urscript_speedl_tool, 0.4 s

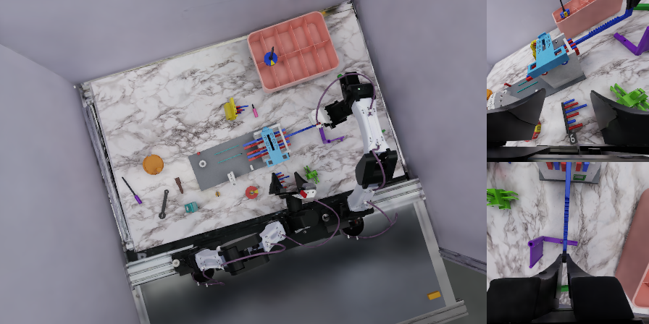R 304 1359 225, -50 83 -26, -43 2 90, 8. L 158 1386 22, -13 10 99, 93 36 8, 89. Camera 1462, 0 100 5, 100 0 0

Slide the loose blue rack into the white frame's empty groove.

speedl(in_tool([0.003, 0.000, 0.000, 0.00, 0.00, 0.00]), a=5) # right
rq_move(255) # right
speedl(in_tool([0.000, 0.000, 0.000, 0.00, 0.00, 0.00]), a=5) # left
rq_move(1) # left
